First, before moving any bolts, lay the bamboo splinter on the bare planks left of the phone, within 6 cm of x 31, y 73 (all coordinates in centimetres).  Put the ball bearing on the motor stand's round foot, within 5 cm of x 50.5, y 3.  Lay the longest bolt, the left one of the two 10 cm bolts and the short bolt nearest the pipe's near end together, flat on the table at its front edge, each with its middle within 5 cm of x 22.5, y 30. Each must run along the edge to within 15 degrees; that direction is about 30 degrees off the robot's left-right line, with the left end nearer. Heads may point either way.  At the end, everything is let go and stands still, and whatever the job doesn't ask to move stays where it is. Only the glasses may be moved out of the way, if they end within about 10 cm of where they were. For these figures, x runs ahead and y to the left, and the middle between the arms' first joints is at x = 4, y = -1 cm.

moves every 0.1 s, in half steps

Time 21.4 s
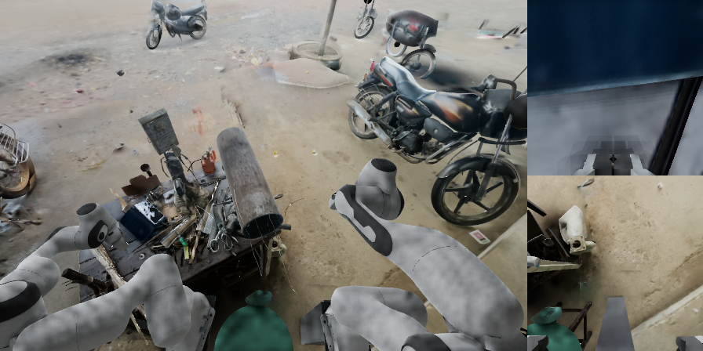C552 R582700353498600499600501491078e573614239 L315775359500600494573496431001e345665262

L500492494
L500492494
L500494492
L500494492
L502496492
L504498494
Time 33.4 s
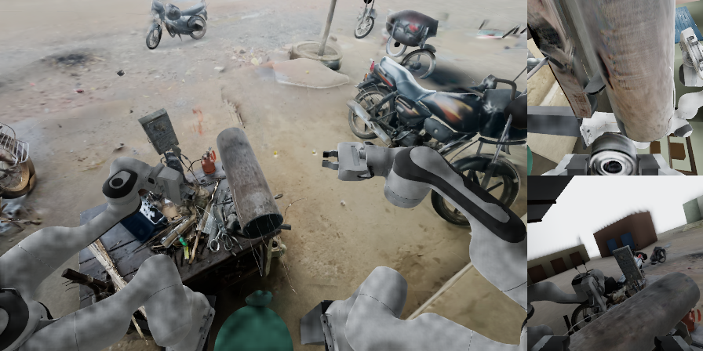C552 R539633367403514521525533591052e629634245 L432674360593524471522403490028e347659262

R392438510536470542500 L609320524474480455500
R394438510534472544500 L611320520474482455500
R400440511532474542500 L611324518472482455500
R404442511530476540500 L611326516472484455500
R416446510528478537500 L615336512474486457500
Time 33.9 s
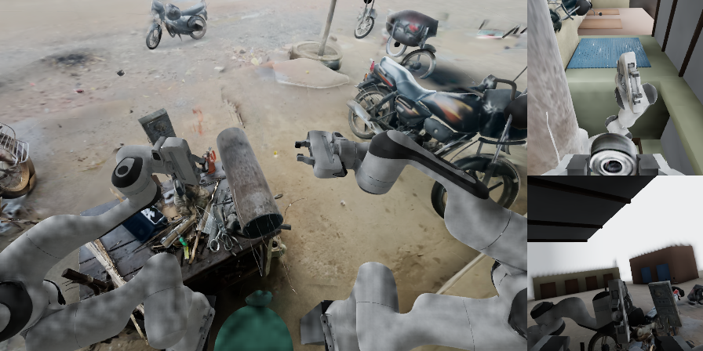C552 R517625368401490502501515599052e637636271 L450640367598495483494400499028e344663273

R424448510524482533500 L619344510476490459500
R438454509518486529500 L630368499484496461500
R446458507513490525500 L640388491492500464500
R458466506509494520500 L643420484504504468500
R466472506507496516500 L645444480511508473500
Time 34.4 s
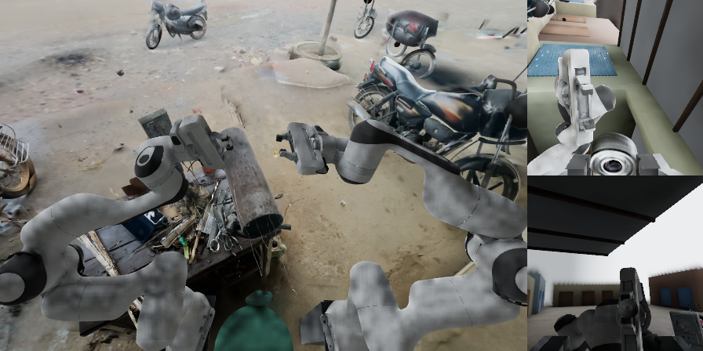C552 R505620368403478490489504599052e636638289 L473617367595473487473404499028e344664296

R474476505505498512500 L623468482509508482500e539500636
R480480507503500512500 L601480483505506486500e540494606
R484484509503502510500 L567488486500504492500
R488486509502502508500 L546496492
R492490508500502508500 L528502495
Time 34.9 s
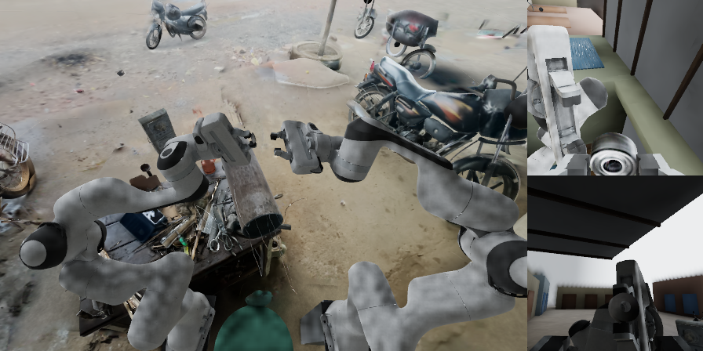C552 R501618367404476488487501599052e635638293 L488613365592466481465407494028e350664314

R497490510500502506500 L520504495
R499492510498502506500 L518506493
R499492510498502506500 L520506493494500502500
R499492510498502506500 L520508493494500502500
R498492508 L520508493494500502500
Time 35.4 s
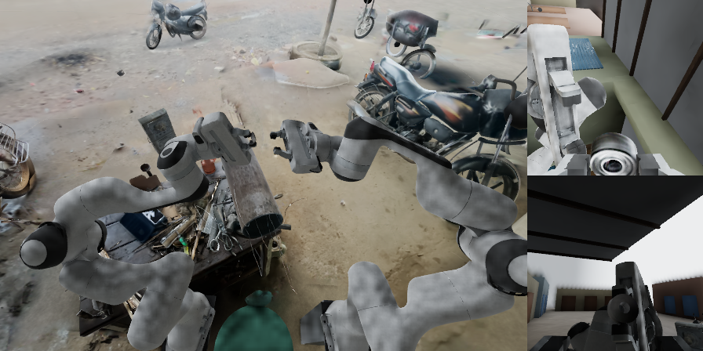C552 R501617368404474488488501599052e634638293 L488612366592465482464407495028e350664314

R498494506 L520508493
R500496502 L520508491
L516506491
L510504495
R504500498 L504504498
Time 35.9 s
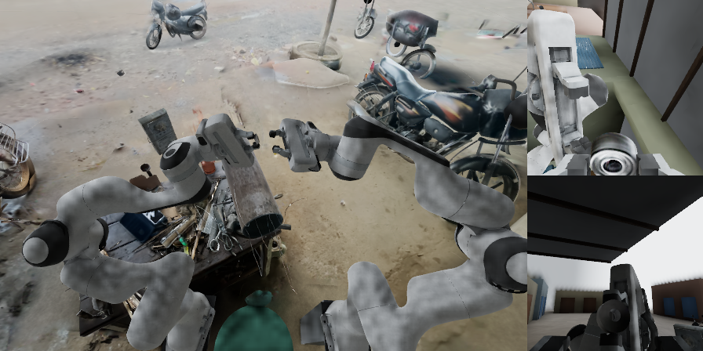C552 R500617368404473489488501599052e634638295 L490613364592465482464407497028e351664315

R504500498
hold
L496500502
L496500502
R500502496 L496500502
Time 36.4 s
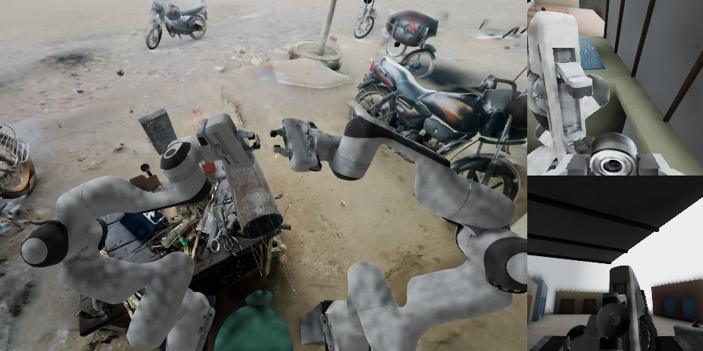C552 R501616369404473489488501599052e634638295 L490613365592466482465406496028e351663315

R500502496
R500504496
R500504496
R500502496
R500502498
